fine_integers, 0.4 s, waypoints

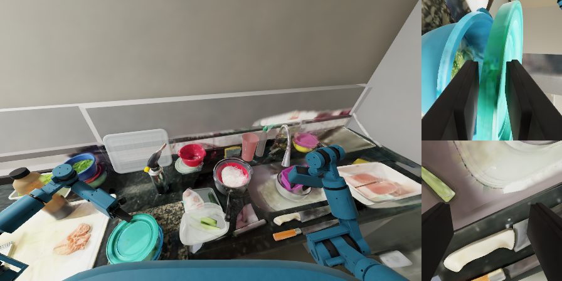R 506 -449 160, 25 -6 -97, -23 -97 0, 50. L 350 327 160, -36 -86 -36, -20 -31 93, 17. Base. Camera 57 3 763, 81 -2 -58, -1 -100 1
50564,-44942,15982,30651,-3617,4017,4970,34950,32740,15952,18940,-4380,-2167,1667,0,0,0

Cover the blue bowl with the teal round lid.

50560,-44952,15966,30656,-3529,3949,5046,35151,32627,13530,19238,-4552,-1927,0,0,0,0
